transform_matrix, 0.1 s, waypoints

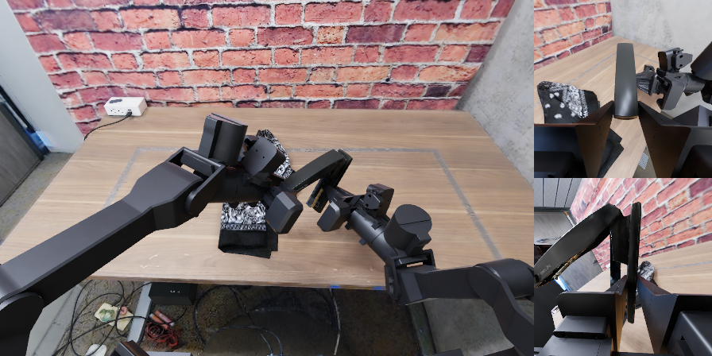R 358 -109 167, 84 55 2, 50 -75 -44, 10. L 306 -5 230, 47 -69 -55, -82 -57 1, 29. Camera -54 18 633, 69 3 -72, 3 -100 -1
right matrix: 0.226 0.500 0.836 0.358 -0.377 -0.746 0.549 -0.109 0.898 -0.439 0.020 0.167; gripper: 0.010
left matrix: 0.321 -0.821 0.472 0.306 -0.443 -0.570 -0.692 -0.005 0.837 0.013 -0.547 0.230; gripper: 0.029

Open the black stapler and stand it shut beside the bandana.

right matrix: 0.280 0.484 0.829 0.355 -0.422 -0.714 0.559 -0.107 0.863 -0.506 0.004 0.170; gripper: 0.003
left matrix: 0.304 -0.812 0.499 0.308 -0.382 -0.583 -0.717 -0.006 0.873 0.028 -0.487 0.221; gripper: 0.000
